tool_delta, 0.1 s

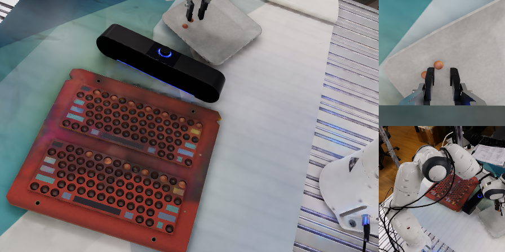R 140 702 722, 2 100 -1, 95 -2 32, 24. Camera 733, 15 87 48, 98 -18 0

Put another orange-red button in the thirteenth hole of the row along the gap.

R508495504502501501499
